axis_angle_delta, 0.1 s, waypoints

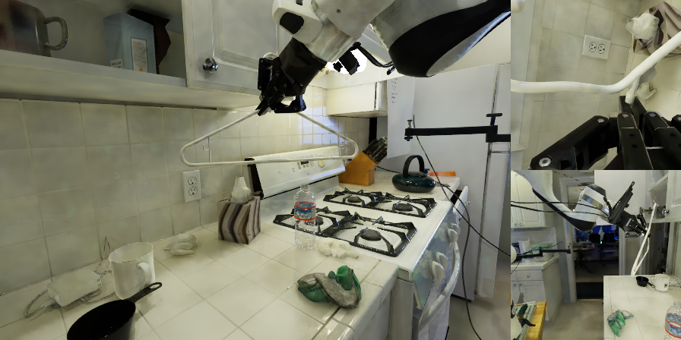R 652 -39 401, 76 -38 -53, -58 -1 -81, 7. Camera 428 433 352, 46 -88 -16, -89 -46 -3

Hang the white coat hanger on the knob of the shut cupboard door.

position: 5.4 5.1 0.5; rotation: -0.22 -0.08 0.97 17.3; gripper: 0.0
